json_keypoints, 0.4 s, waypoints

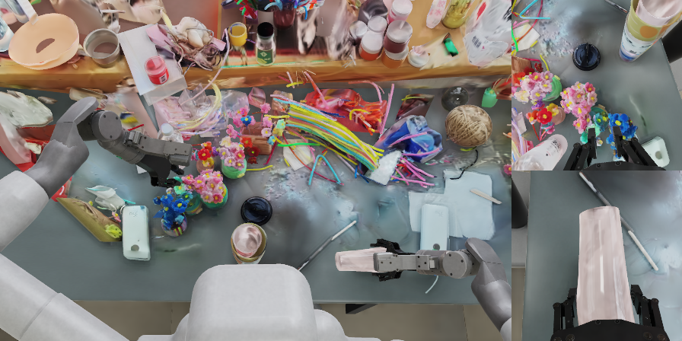R 258 -305 68, 19 55 -81, 97 4 25, 66. L 411 193 261, -9 -49 -87, -98 18 0, 22. Camera 21 5 1315, 36 0 -93, 1 -100 0
{"right": {"points": [235.8, -371.3, 165.0, 216.6, -306.6, 56.8, 300.0, -303.3, 78.3]}, "left": {"points": [421.3, 252.0, 364.8, 390.1, 196.7, 260.9, 431.3, 189.3, 260.8]}}

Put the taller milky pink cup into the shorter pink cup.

{"right": {"points": [236.2, -371.2, 186.0, 219.2, -306.3, 78.3, 298.6, -303.3, 98.9]}, "left": {"points": [421.3, 252.1, 364.8, 390.1, 196.7, 260.9, 431.2, 189.3, 260.9]}}
